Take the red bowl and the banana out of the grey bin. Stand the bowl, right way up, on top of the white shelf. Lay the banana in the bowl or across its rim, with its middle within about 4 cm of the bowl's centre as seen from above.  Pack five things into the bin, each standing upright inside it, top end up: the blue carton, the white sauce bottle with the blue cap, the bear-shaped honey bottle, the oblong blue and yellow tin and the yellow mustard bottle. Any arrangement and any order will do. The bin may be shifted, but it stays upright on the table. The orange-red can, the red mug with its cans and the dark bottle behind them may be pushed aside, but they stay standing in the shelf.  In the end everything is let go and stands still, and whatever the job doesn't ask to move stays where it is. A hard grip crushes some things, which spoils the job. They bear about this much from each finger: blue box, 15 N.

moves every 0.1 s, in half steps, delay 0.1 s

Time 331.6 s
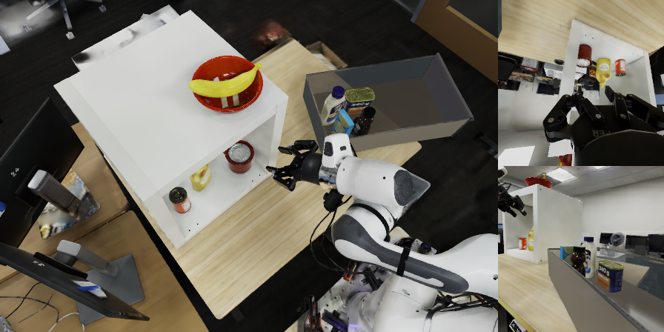C563 R516708359433555549447510416059e644670253

R338524480489510517500
R327530506488508514500
R348538535488506510500
R367544554488506505500
R407548564488506501500
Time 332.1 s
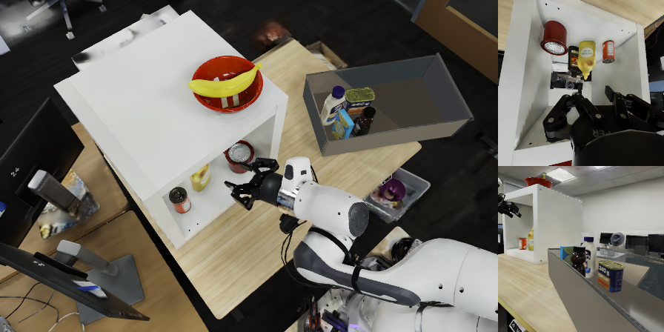C563 R490708350427547550445503417059e626660256

R437546564488506496500
R460538551488506496500
R473530542490504497500
R483524532492504498500
R485522524493504496500
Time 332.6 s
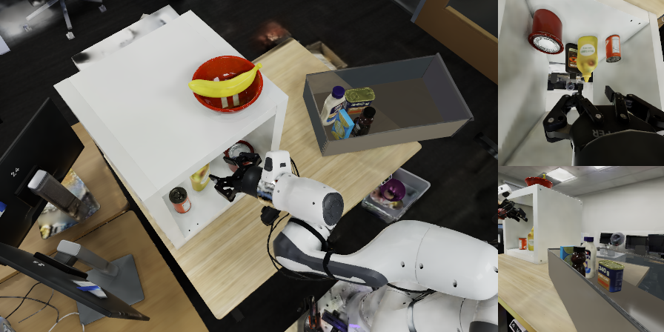C563 R481712357428547550444502417059e613656265

R484522517493502496500
R485520515493502496500
R487520516493502496500
R487522516493502496500
R488520514493502496500
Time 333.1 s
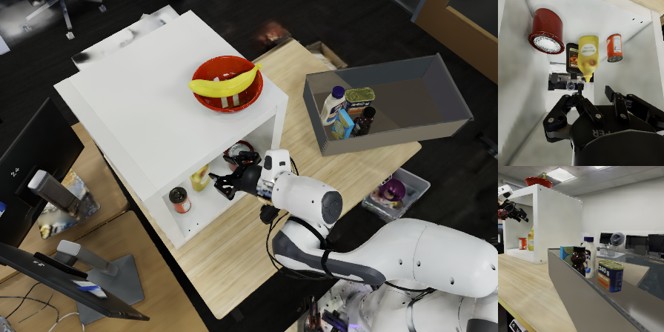C563 R481713358428547551443501418059e612656266

R491516509496500495500
R494508503
hold
hold
R504498497
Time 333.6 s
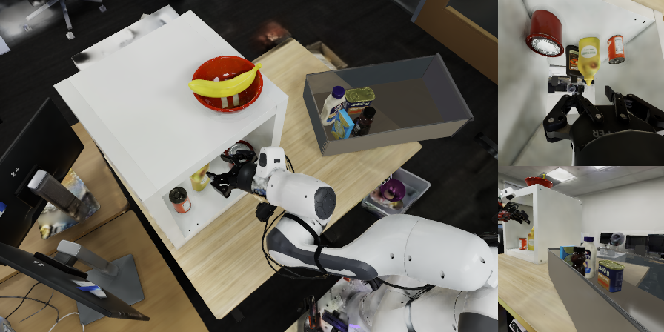C563 R479715360429550550443500418059e609655268

R506498497
R506498497
R506498497
R505498496
R505498496
R505500496
R505500496
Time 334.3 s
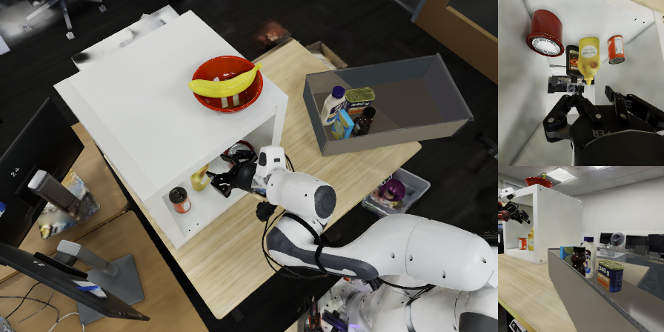C563 R479715360429550550443500418059e609655268

R504502497
R504504497
R504504497
R504504497
hold
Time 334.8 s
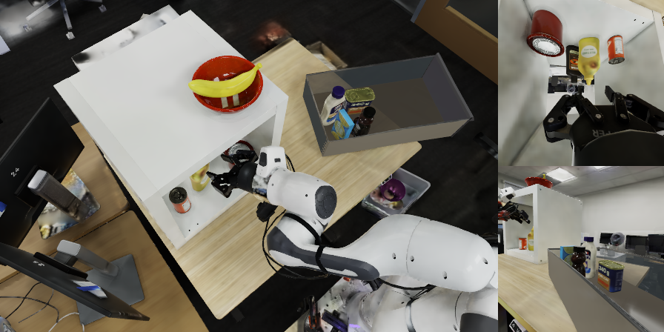C563 R479715359429550550443500418059e610655267

hold
hold
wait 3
R472514515500508500500
R469516515500510500500
R452524527499516502500
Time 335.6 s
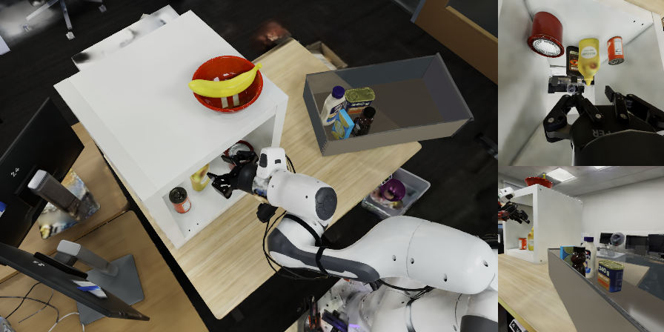C563 R479716359430550550442501418059e608656266

R445526536498516504500
R436528548497516505500
R431530554496514507500
R429532562495508509500
R427530566495502509500
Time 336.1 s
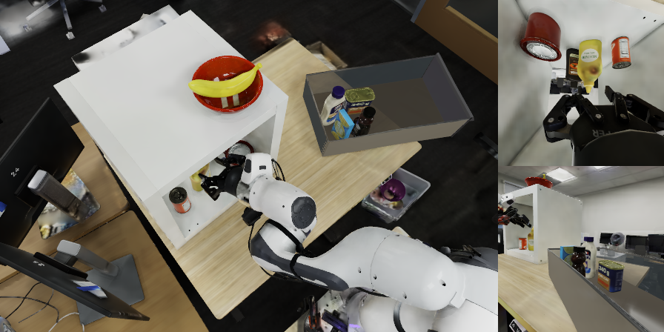C563 R473722362435552556436504423059e594656263

R438520558494500511500
R449508550496500512500
R457498538496500512500
R464492531497500510500
R472488524500500509500
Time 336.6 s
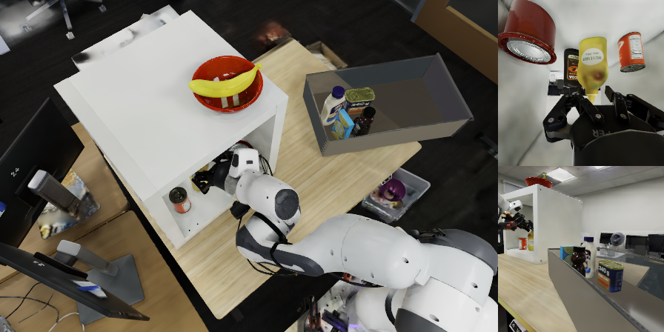C563 R466728368436552556436503423059e584657270

R478484520500500509500
R482482517500500509500
R484480517499500511500
R484480517499500511460
R484480517498500508460
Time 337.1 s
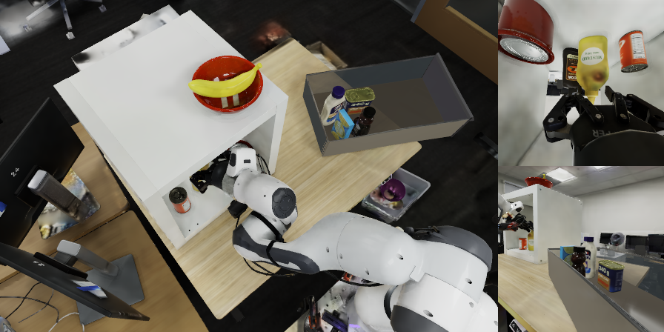C563 R465728369435552556436503423058e583657272

R485486515498500508460
R491490513497502505460
R494496506498500504461
R496496500500500500463
R497496496502500501463
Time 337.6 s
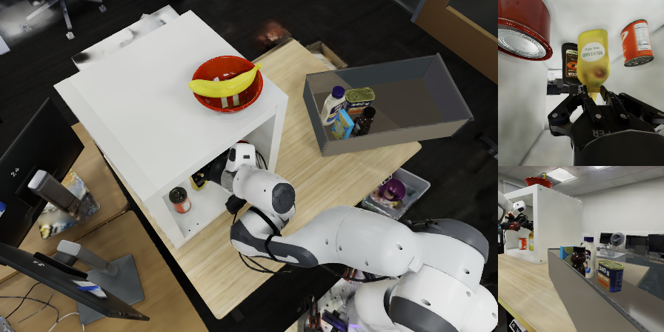C563 R463727371434550555436499423037e583657275

R499496497502500501463
R499496497
R501496498
R503496499
R503496499
R503496499
R503496499
R503496499
R503498499
hold
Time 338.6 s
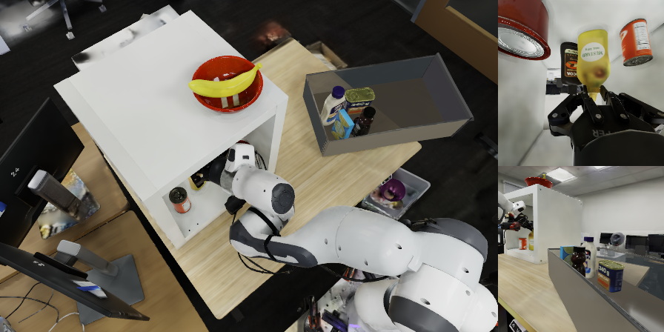C563 R462726371433550555436499423037e583657275

hold
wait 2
R524470481501504498490
R546440463501508498490
R587438433501518498490
R622448406499526497490
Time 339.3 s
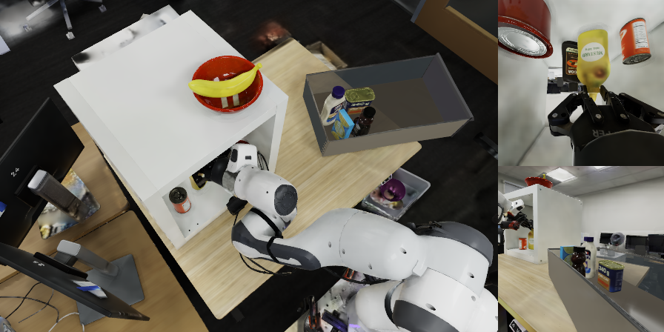C563 R465723370434549556435500424037e586657270

R661454404497534496490
R691458413497538496490
R710454450496540498490
R716454481498540499490
R717462513498538499490
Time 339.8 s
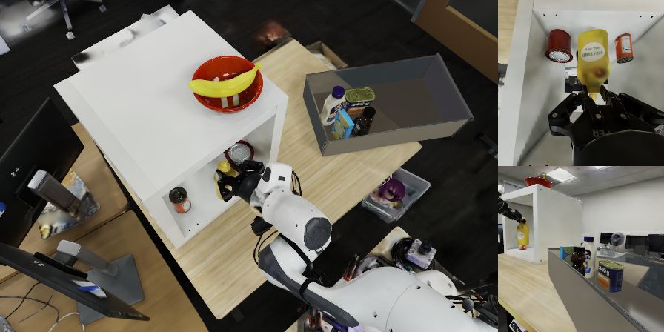C563 R490713357445549567423500436037e601663239

R715470534496536500490
R701478547496532500490
R687482553496528498490
R679480563496526495490
R677480571497526494490
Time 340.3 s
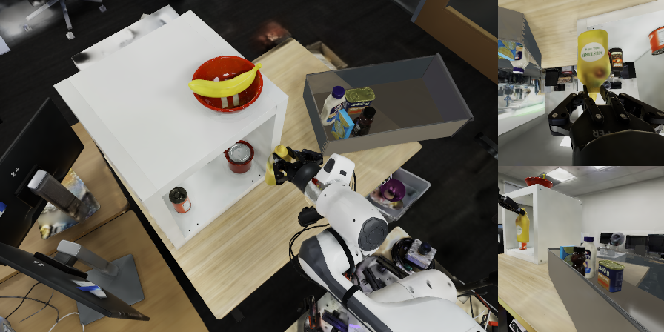C563 R527706366459548578411498455037e613674221

R675478579497526492490
R674478582497526492490
R671480583496526491490
R668478584495524493490
R665476587493524492490
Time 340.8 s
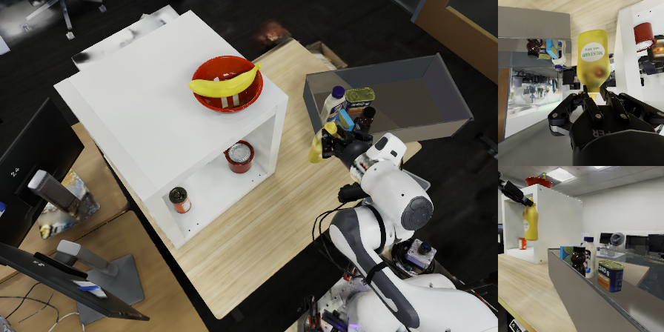C563 R561700381474547585404497472037e611676219

R663474595493524492490
R662476601490524493490
R662478608490524493490
R662482613490524493490
R664486618492526494490
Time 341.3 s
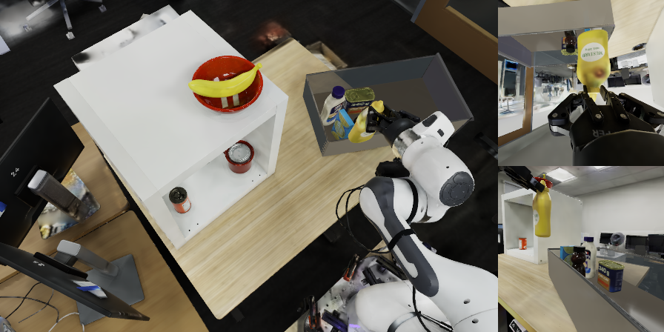C563 R592694394489547588401497489037e606671225

R661496628492526494490
R657506635493528492490
R637534640493530492490
R615558642493530492490
R579606632494532494490
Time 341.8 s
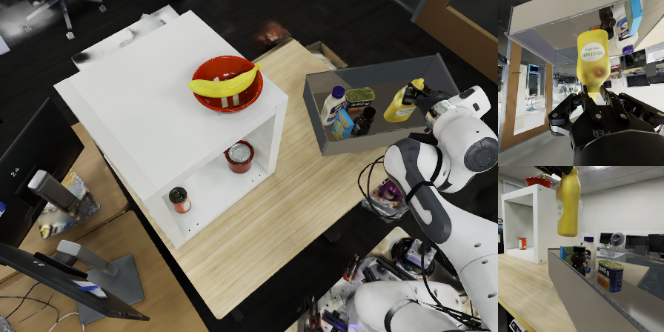C563 R621693411506548588400497508036e601661244

R547632617493532496490
R522620591494522499490
R506622562495516502490
R499618536496514503490
R498614517499512502490
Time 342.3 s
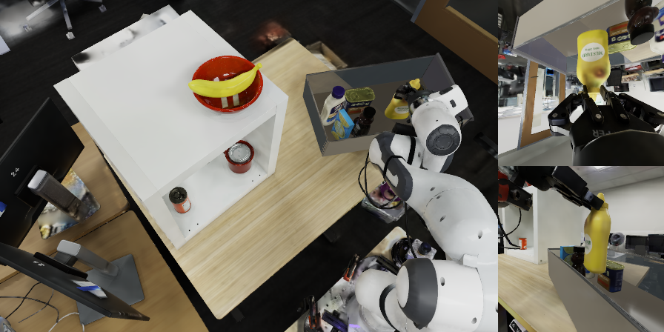C563 R628713426522549584403500525036e592656270

R497616501499508502490
R500594496
R504570497498500504490
R504544502
R503532506
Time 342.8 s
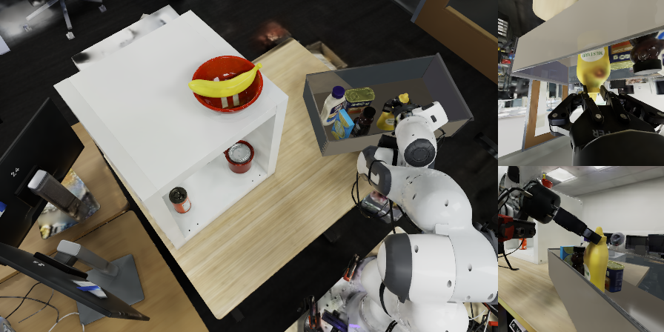C563 R628730426525549583404501528036e587657281

R501528507
R501526507
R502522505
R502516505
R502512505
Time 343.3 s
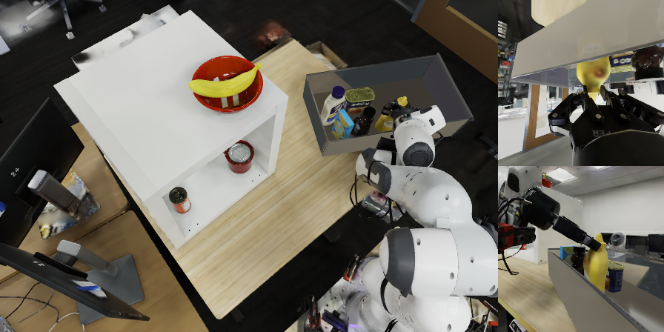C563 R628733426525549583404500528036e588657283

R502508505
R499508506
R499508506
R500504504
R500502504
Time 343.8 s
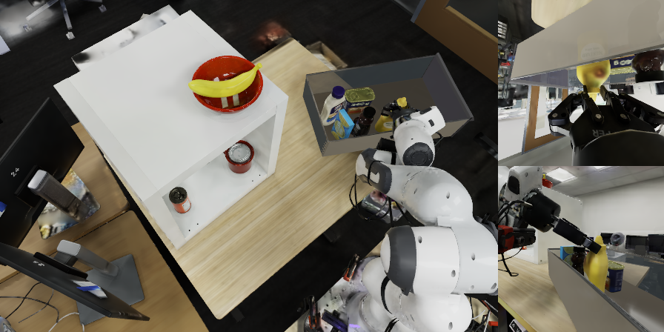C563 R628735426524550583404500528036e589657284

R500498504
R500496504
R500496504
R500496504
R501496503
hold
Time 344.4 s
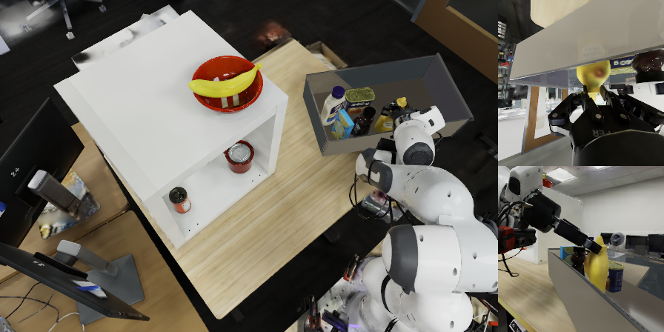C563 R628735427524550583404500528036e590657284

hold
hold
hold
R500502500500500500524
R500502500500500500523
R501500498500500500523
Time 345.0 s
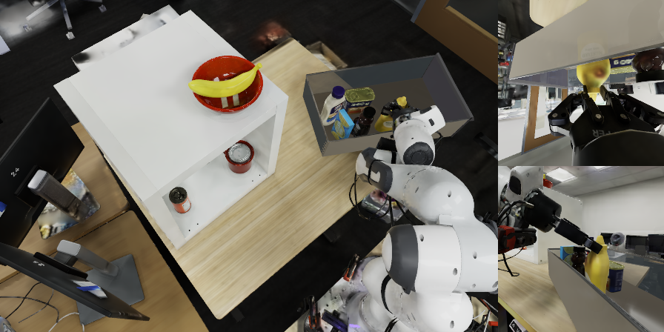C563 R628734427524549584404500528039e590656284

R500504496497500501517
R490490459497500501508
R478474423
R465442391
R457416367495504502500
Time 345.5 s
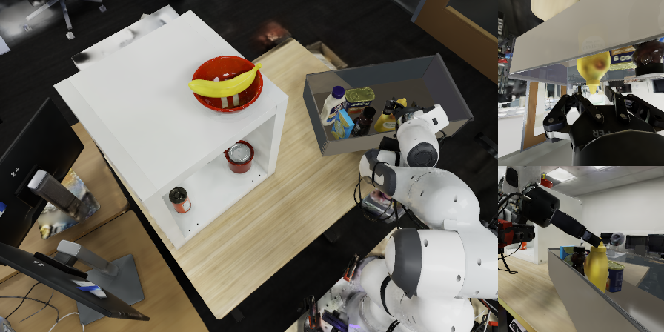C563 R628730425523548585403500526060e590656279

R462404383496504503500
R471406405498506504500
R480438431497504505500
R488472451495504504500
R491500466494502503500
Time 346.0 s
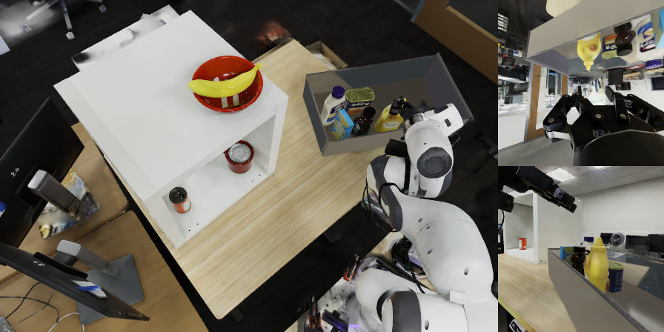C563 R624710412524547585404501526060e585659255

R493512474494502503500
R493520478494502503500
R494522481494502503500
R491522482494502503500
R491522482494502503500
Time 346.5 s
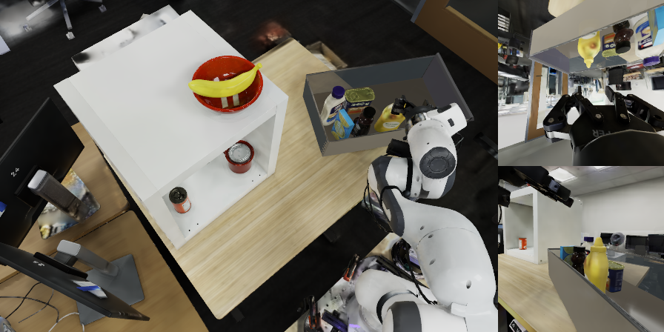C563 R624708410524547585404501527060e585660251

R491520482494502503500
R491520482495502504500
R492516485
R496512486
R499506493
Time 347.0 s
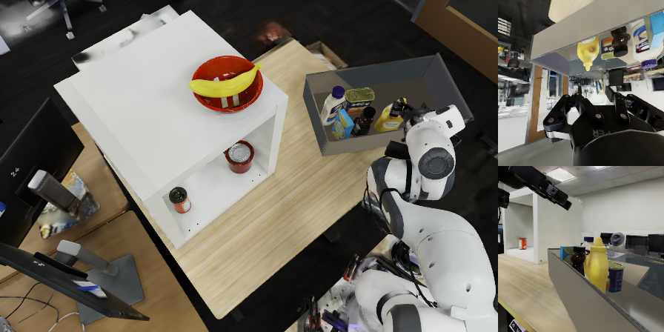C563 R623710409524549584404500528060e585660250

R500502496
hold
hold
hold
hold
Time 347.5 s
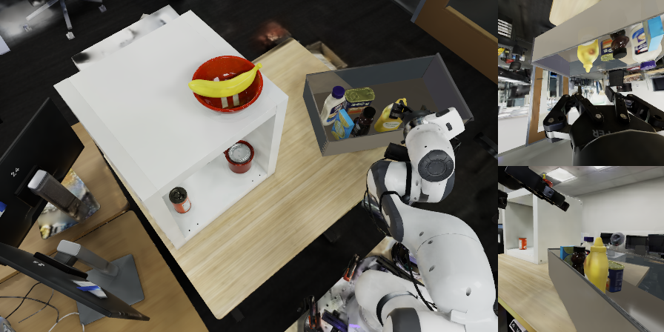C563 R622711408524550583404499528060e585661249

hold
hold
hold
hold
hold
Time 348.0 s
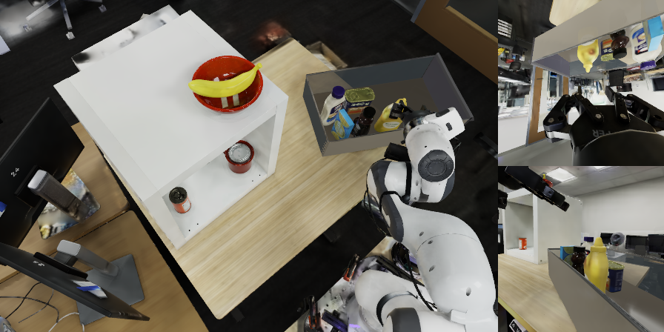C563 R622711408524550583404499528060e585661249

hold
hold
hold
hold
hold
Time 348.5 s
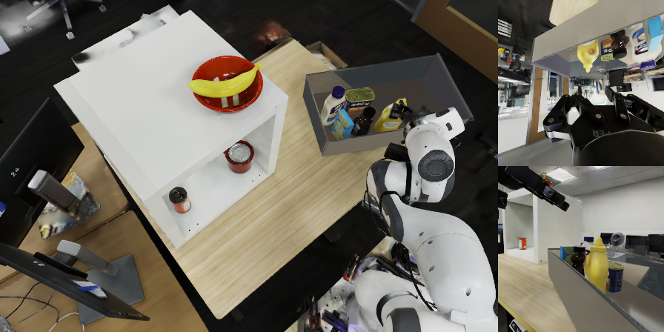C563 R622711408524550583404499528060e585661249

done
